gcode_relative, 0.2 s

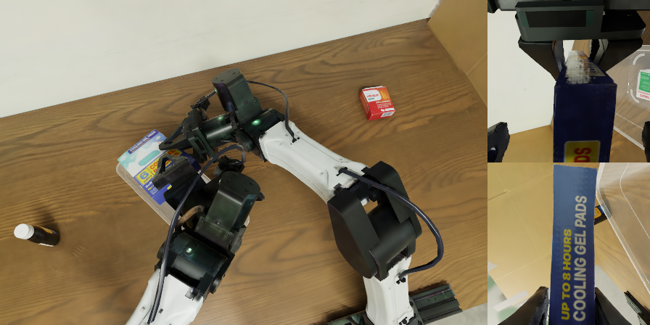R 446 73 188, 0 96 -26, -40 -24 -88, 27. L 376 62 226, 86 27 -44, -38 -24 -89, 85. Camera 154 -2 776, 35 -10 -93, -28 -96 0

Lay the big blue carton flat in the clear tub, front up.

T1 G91 G1 X0.0 Y0.0 Z0.0 A0.0 B0.0 C0.0 S0.0
T2 G91 G1 X0.0 Y0.0 Z0.0 A0.0 B0.0 C0.0 S45.4
